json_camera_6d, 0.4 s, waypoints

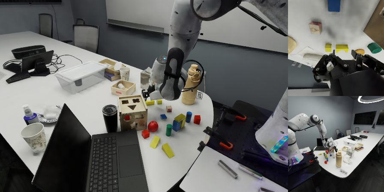R 43 18 1000, -15 54 83, -96 14 -26, 70. Camera 609, 2 -84 -54
{"arm": {"position": [0.043, 0.018, 1.000], "rotation": [0.255, 0.828, -0.500, -0.956, 0.137, -0.261], "gripper": 0.070}}

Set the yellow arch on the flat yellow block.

{"arm": {"position": [0.041, 0.045, 1.029], "rotation": [0.258, 0.828, -0.497, -0.955, 0.141, -0.261], "gripper": 0.070}}
